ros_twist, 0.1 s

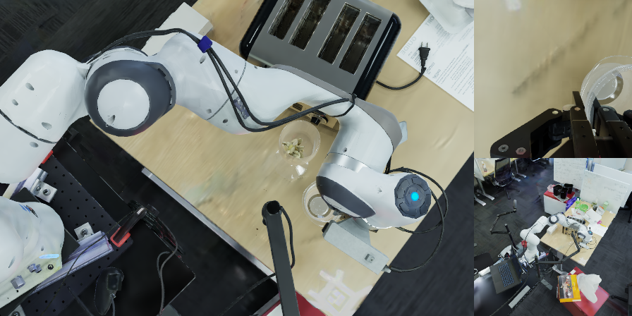R 495 -426 67, -8 15 -99, -21 96 16, 11. Camera 226 -383 1312, 16 15 -98, 70 -71 0

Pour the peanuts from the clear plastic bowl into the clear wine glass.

twist: {linear: {x: 0.002, y: -0.007, z: -0.016}, angular: {x: 0.00, y: 0.00, z: 0.00}}
gripper: {position: 0.011}
